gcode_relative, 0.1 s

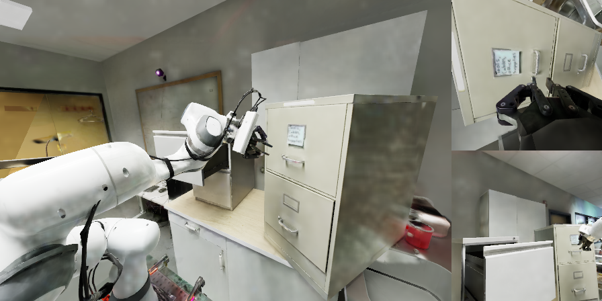R 430 -349 586, 71 -53 -46, -40 23 -88, 31. Camera -176 -552 734, 81 54 -23, 54 -84 -5

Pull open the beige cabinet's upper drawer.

G91 G1 X1.5 Y-4.2 Z-0.7 A0.2 B0.1 C-0.1 S30.7
